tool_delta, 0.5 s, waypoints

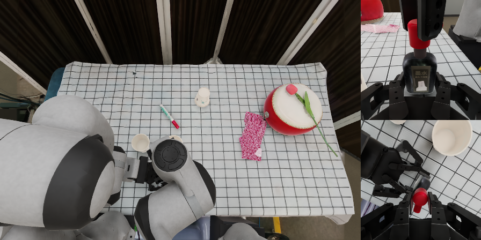R -17 720 66, 0 100 -2, 88 1 48, 24. L -26 813 66, 90 42 -9, -11 0 -99, 46. Camera 853, 1 94 35, 100 -1 0

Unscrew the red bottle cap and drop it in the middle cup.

R499501484498501499476 L498498500501499500460
